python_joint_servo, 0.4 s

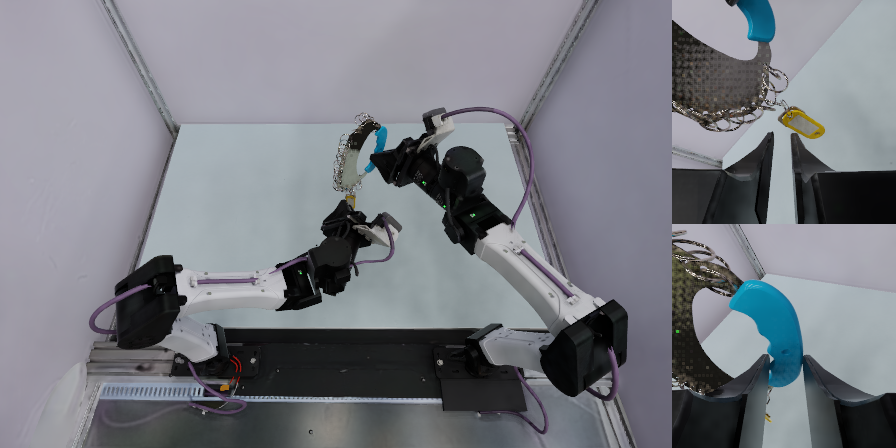R joints 27 70 59 9 -11 21, 346 -70 342, 78 63 -3, 58 -74 -35, 27. L joints -70 83 49 32 -53 44, 269 0 265, 95 -30 -1, -22 -66 -72, 13. Camera -192 11 952, 52 2 -85, 1 -100 -1
right.servo_j([0.477, 1.214, 1.028, 0.161, -0.189, 0.367])
right.gripper.move(0.027)
left.servo_j([-1.225, 1.455, 0.848, 0.564, -0.921, 0.776])
left.gripper.move(0.013)

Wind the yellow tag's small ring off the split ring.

right.servo_j([0.478, 1.219, 1.036, 0.164, -0.205, 0.362])
right.gripper.move(0.000)
left.servo_j([-1.226, 1.456, 0.850, 0.572, -0.919, 0.780])
left.gripper.move(0.012)
